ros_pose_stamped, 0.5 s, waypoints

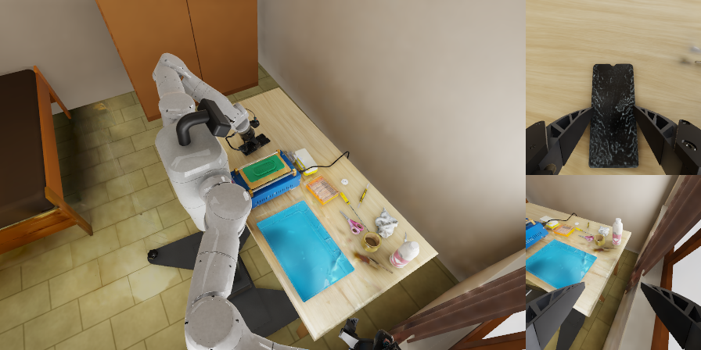R 211 -621 254, 63 32 -71, 45 -89 0, 89. L 332 325 13, 37 8 -93, 20 -98 0, 72. Camera -88 -580 1108, 27 52 -81, 89 -46 0
right_pose: {position: {x: 0.2114, y: -0.6209, z: 0.2538}, orientation: {x: -0.898, y: -0.215, z: -0.373, w: 0.088}}
right_gripper: {position: 0.0893}
left_pose: {position: {x: 0.3322, y: 0.3248, z: 0.0131}, orientation: {x: -0.977, y: -0.098, z: -0.190, w: 0.020}}
left_gripper: {position: 0.0723}

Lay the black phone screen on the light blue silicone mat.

right_pose: {position: {x: 0.2111, y: -0.6210, z: 0.2544}, orientation: {x: -0.899, y: -0.209, z: -0.376, w: 0.088}}
left_pose: {position: {x: 0.3250, y: 0.3109, z: 0.0792}, orientation: {x: -0.985, y: -0.025, z: -0.172, w: 0.003}}
left_gripper: {position: 0.0561}
